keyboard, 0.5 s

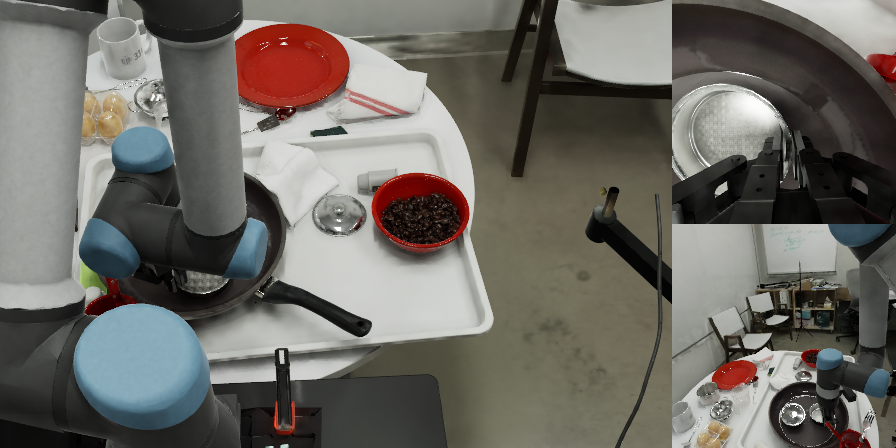R -251 1037 734, 0 100 0, -82 0 -57, 7. Camera 1084, 0 77 63, 100 0 0

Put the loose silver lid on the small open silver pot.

> r9 z15
